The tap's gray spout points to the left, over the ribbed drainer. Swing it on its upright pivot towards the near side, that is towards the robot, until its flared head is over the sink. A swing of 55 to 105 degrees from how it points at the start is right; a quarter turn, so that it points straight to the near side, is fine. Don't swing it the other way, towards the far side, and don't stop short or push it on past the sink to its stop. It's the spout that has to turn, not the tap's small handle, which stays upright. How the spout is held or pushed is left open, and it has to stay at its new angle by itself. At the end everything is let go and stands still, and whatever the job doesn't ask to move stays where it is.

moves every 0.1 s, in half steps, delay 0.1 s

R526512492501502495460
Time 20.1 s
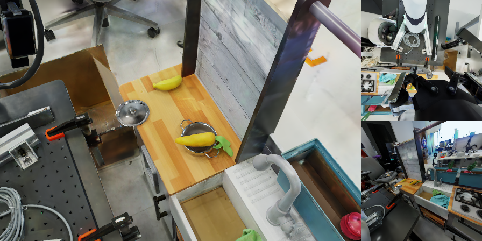C557 R437588337472596495449489585085e359493276

R554524485502504492460
R597544472504506484460
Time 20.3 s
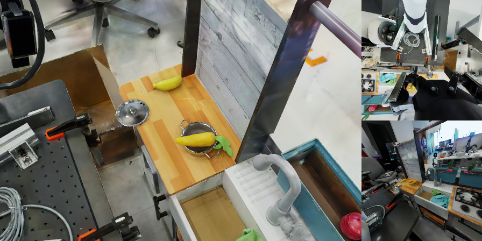C557 R439588337473596496449489586073e360493276

R630562462506506478460
R650572455507508475460
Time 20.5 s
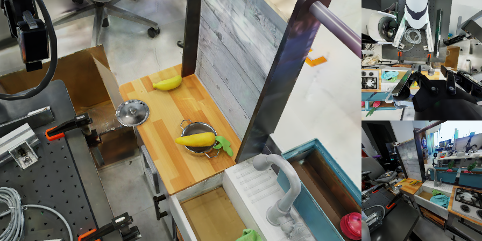C557 R448592335479598498451491587054e362492278

R657578456507508475460
R661578458507506475460
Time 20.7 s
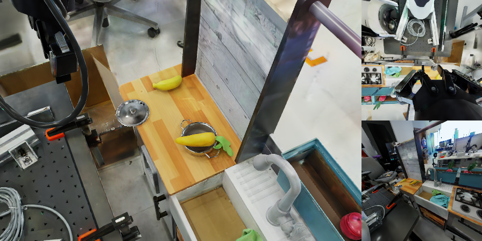C557 R456596332484599501452492587040e365492280

R662578460507506475466
R664578463504506475475
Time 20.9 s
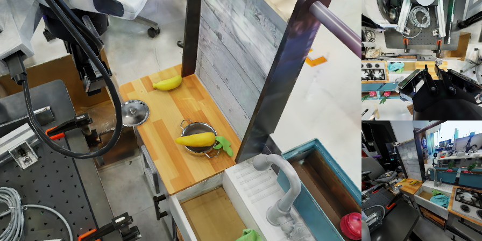C557 R467601329491600503454493588020e372491282

R669576465504506475485
R673574472504506475494
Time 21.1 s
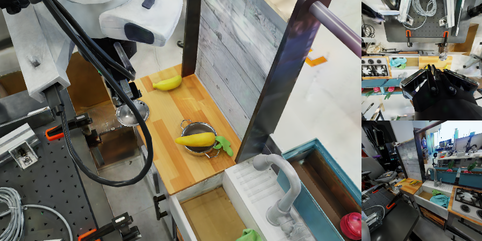C557 R479607326498600506456494589003e379490285

R677576474504506475500
R679576478506508474500
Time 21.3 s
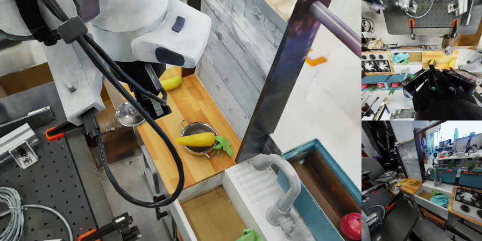C557 R490612324505600507457496590000e387490288

R680578484507508475500
R680580491508508474500
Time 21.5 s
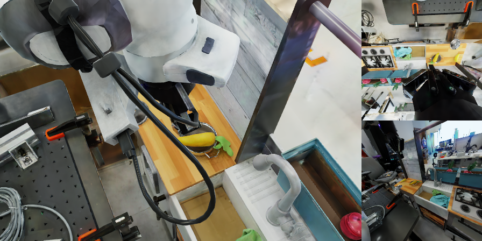C557 R502618322512599508459498591000e397492291

R682582495508508474500
R675580503507508475500
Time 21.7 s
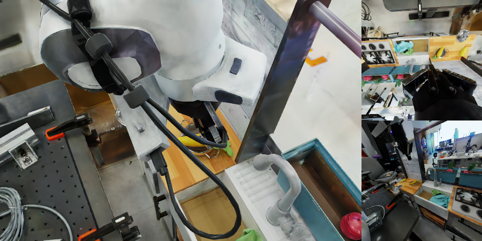C557 R514623321519598510462498592000e407495294

R667578510507508475500
R649568518506506478500
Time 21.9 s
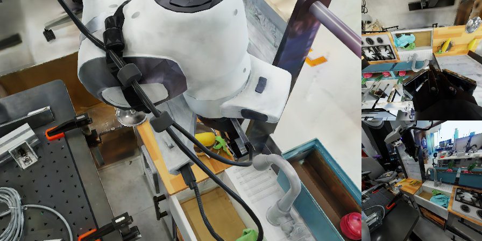C557 R525629320526596511464499593000e416500297

R631558524505504481500
R606544524505502485500
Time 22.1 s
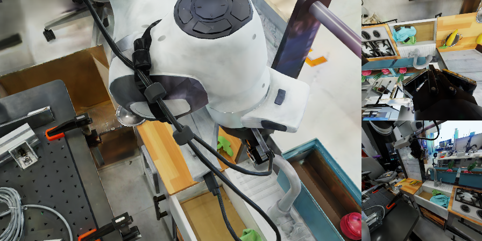C557 R535634321531595511466500594000e424505300

R586530522505502488500
R560516516504502491500
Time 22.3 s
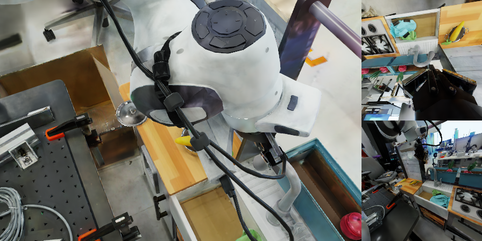C557 R541638323534593512467500594000e430509301

R540506509503500494500
R525498507
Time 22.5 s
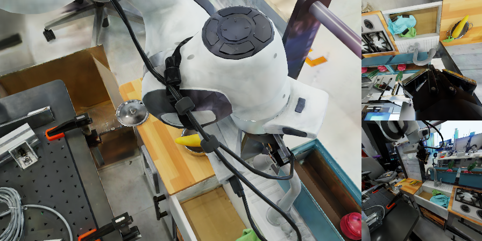C557 R545640324535593512467500594000e433512302

R518494503
R515494503
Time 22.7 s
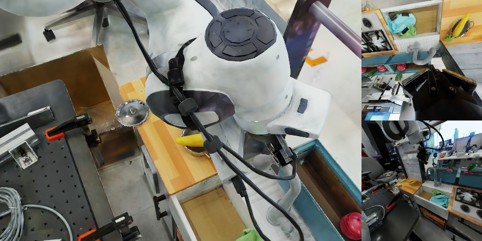C557 R546640324536593512467500594000e434512302

R514494504
R511498503
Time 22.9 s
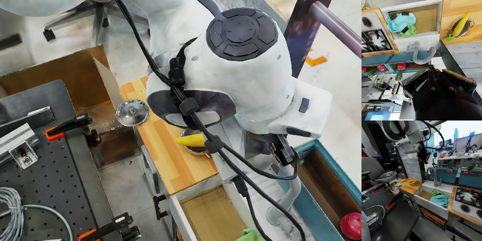C557 R547639324536592513467500594000e434512302

R506500503
hold
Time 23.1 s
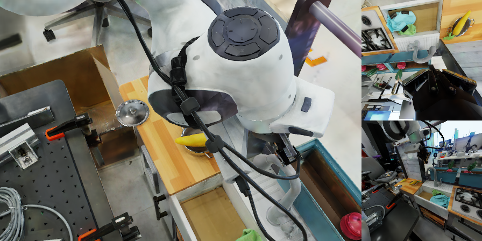C557 R547639324537592513467500594000e434512302

hold
hold
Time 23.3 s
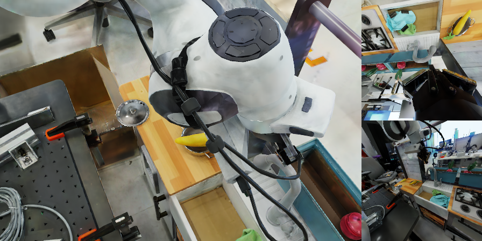C557 R548639325537592513467500594000e434513302

hold
hold
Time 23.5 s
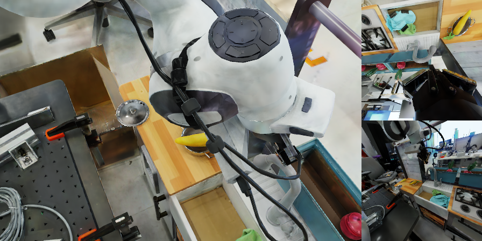C557 R548639325537592513467500594000e434513302

hold
R519518510
R539536519
R552554526
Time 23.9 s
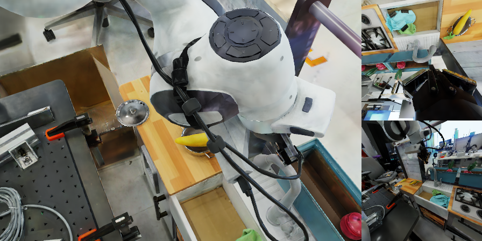C557 R549639325537592513467500594000e435514302

R557568527
R553572525
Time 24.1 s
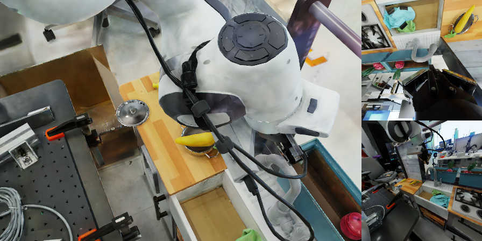C557 R552644327537592514466500594000e439518303

R549570520
R542562517
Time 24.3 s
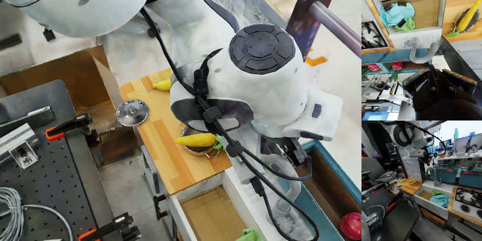C557 R555648328537592514466500594000e442521304

R537556516
R515540505
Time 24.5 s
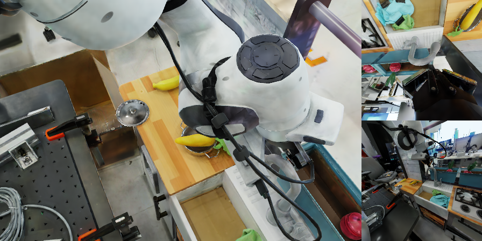C557 R557653329536592513466500594000e445526305

R494526494
R470512487
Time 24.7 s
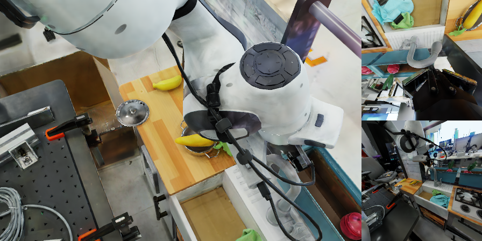C557 R559656329537592513466500594000e446528305

R451504482
R431504468
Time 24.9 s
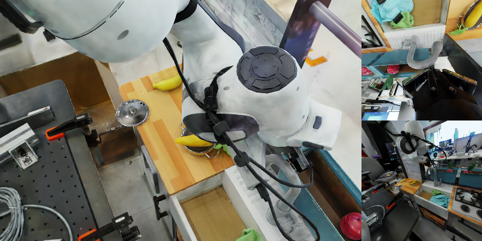C557 R558657329538591514467500594000e447529305

R416502458
R416496447
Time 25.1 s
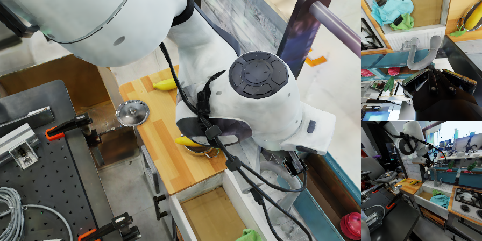C557 R556658328538591514467500594000e447528304

R422490441
R435484452
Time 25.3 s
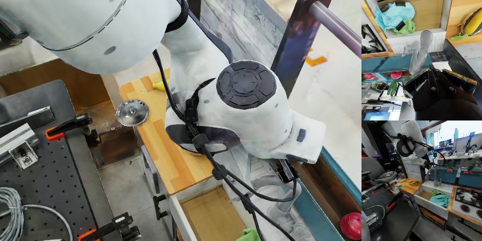C557 R552659324538591513467500594000e446526301

R447482457
R456482463
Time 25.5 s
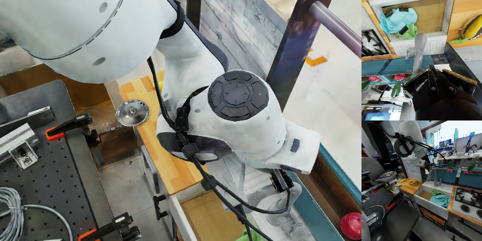C557 R549659320538592513467500594000e445525298

R463484468
R465486472
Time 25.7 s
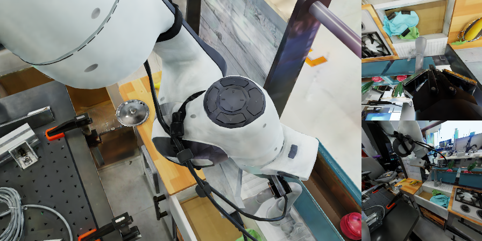C557 R548659318538592513467500594000e445523297

R470488480
R471488482
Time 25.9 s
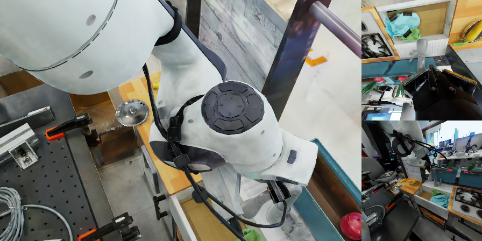C557 R547658316538592513467500594000e445523295

R474488483
R476486482
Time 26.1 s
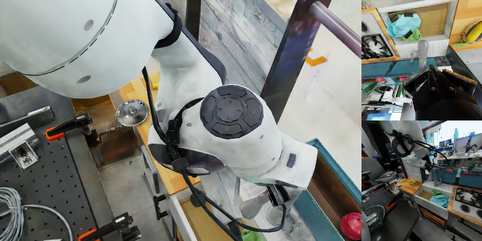C557 R547659314537592513467500594000e444523294

R476486479
R478486482
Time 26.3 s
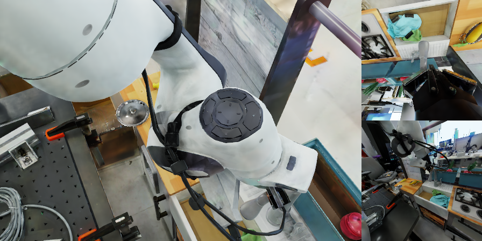C557 R547659313537592513467500594000e444522293

R477486488
R477488492
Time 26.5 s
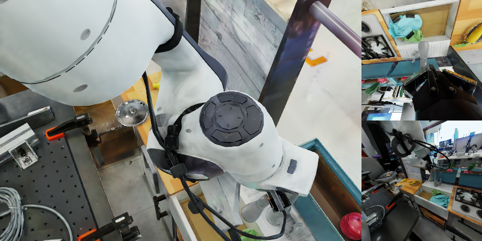C557 R547658312538592513467500594000e444522293

R477488497
R477488497
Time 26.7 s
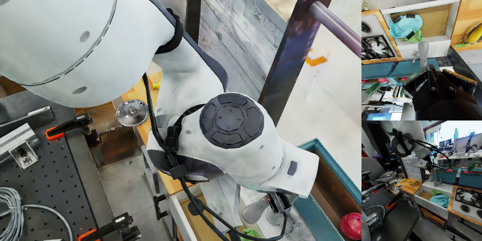C557 R547658312538592513467500594000e444522292

R477488497
R480488498
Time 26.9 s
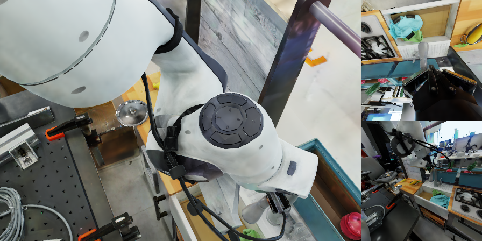C557 R546658312537592513467500594000e444522292

R486488499
R490492499
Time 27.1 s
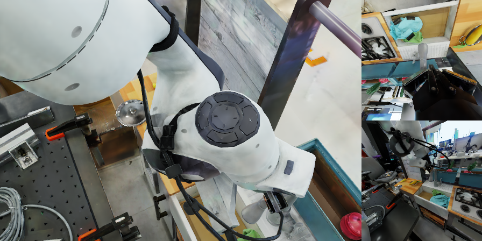C557 R544657311537592513467500594000e443520292

R496498500
hold
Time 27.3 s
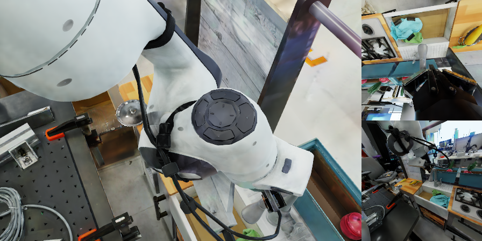C557 R543656311537592513467500594000e442520292

R503504501
R504504500
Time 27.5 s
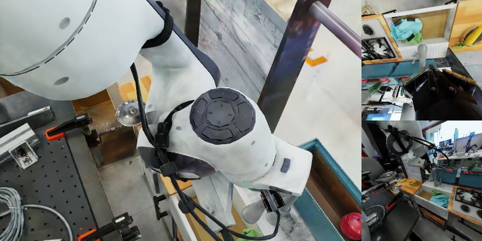C557 R543656311537592513467500594000e442519292

R505504501
R505504501
R505504501
R505504501
R505504501
R505504501
R499496505
R493488511
R478460515
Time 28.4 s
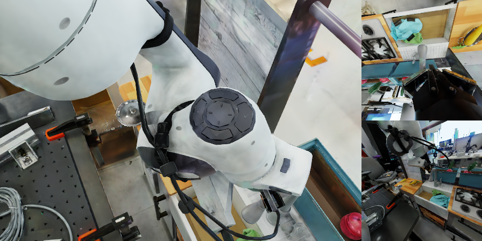C557 R543656312537592513467500594000e442519292

R465434516
R451410512500502500540
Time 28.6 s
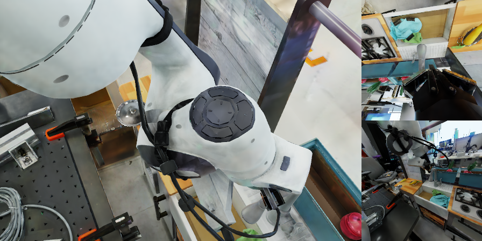C557 R543655313537592513466500594000e441518292

R438394508498502501540
R437404502499502503540
